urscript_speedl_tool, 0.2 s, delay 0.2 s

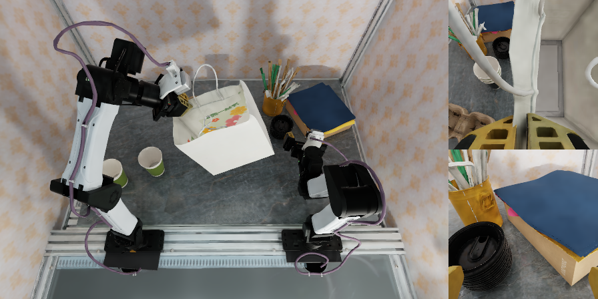R 294 868 540, 12 24 96, 98 14 -16, 93. L -99 560 445, 77 61 18, 21 3 -98, 2. Camera 970, -1 87 49, 100 1 0

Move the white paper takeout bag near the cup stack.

speedl(in_tool([0.000, 0.000, 0.000, 0.00, 0.00, 0.00]), a=5) # right
rq_move(0) # right
speedl(in_tool([-0.071, 0.019, 0.112, 0.03, -0.41, 0.00]), a=5) # left
rq_move(255) # left
